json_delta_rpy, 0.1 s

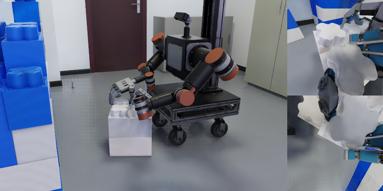R 471 -80 327, -14 -27 -95, -90 44 1, 67, tips -100 -44 147, -138 -166 143, -101 -170 142, -35 -120 111. L 416 141 334, 54 -19 -82, -11 -98 15, 83, tips -102 49 144, -129 162 143, -99 176 142, -50 154 133. Camera 943 1677 1041, -32 -88 -34, -94 34 0

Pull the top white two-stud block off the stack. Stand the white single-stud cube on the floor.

{"right": {"grip": 0.40}, "left": {"position": {"x": -0.1, "y": 0.1, "z": 5.5}, "grip": 0.54}}
